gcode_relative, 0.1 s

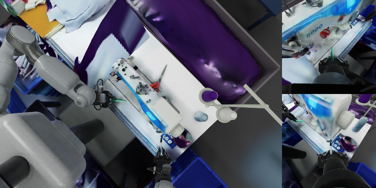R 298 -373 55, 32 33 -89, 67 -74 -2, 12. L 293 7 57, 27 -30 -91, -72 -69 1, 16. Camera 390 -113 1280, 3 4 -100, 73 -69 0

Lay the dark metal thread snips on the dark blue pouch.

T1 G91 G1 X8.3 Y-10.7 Z1.1 A-0.3 B-0.2 C-0.2 S0.0
T2 G91 G1 X-1.7 Y-10.4 Z-0.2 A-0.2 B0.1 C-2.4 S1.0
